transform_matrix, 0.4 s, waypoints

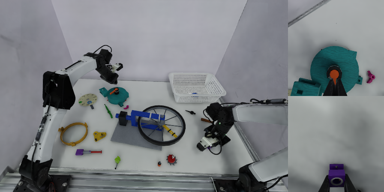R 199 -340 25, 1 0 -100, 86 51 0, 21. L 551 197 138, 41 -29 -87, -58 -81 -1, 0. Camera -174 11 666, 75 0 -66, 2 -100 2
right matrix: -0.506 0.862 0.005 0.199 0.863 0.506 0.000 -0.340 -0.003 0.004 -1.000 0.025; gripper: 0.021
left matrix: 0.704 -0.581 0.408 0.551 -0.506 -0.814 -0.286 0.197 0.498 -0.005 -0.867 0.138; gripper: 0.000

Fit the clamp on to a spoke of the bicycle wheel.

right matrix: -0.509 0.861 0.012 0.201 0.861 0.509 0.000 -0.339 -0.006 0.011 -1.000 0.057; gripper: 0.000
left matrix: 0.633 -0.643 0.431 0.543 -0.546 -0.765 -0.341 0.169 0.549 -0.020 -0.835 0.159; gripper: 0.035
